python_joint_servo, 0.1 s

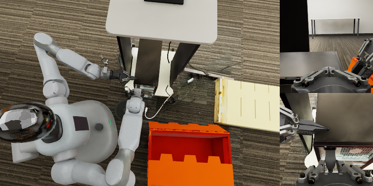R joints 63 78 -92 95 118 -34 -5, 468 179 521, 17 54 -83, 95 -32 -1, 24. L joints 129 -13 -74 -136 -70 -5 -19, 476 238 564, 93 -33 -17, -33 -94 -1, 0. Camera 404 -132 1655, 6 24 -97, 97 -23 0
right.servo_j([1.107, 1.368, -1.604, 1.652, 2.062, -0.588, -0.081])
right.gripper.move(0.024)
left.servo_j([2.259, -0.230, -1.298, -2.377, -1.214, -0.079, -0.323])
left.gripper.move(0.000)

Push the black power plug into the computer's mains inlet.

right.servo_j([1.127, 1.383, -1.628, 1.651, 2.071, -0.574, -0.089])
right.gripper.move(0.000)
left.servo_j([2.273, -0.226, -1.284, -2.372, -1.212, -0.072, -0.317])
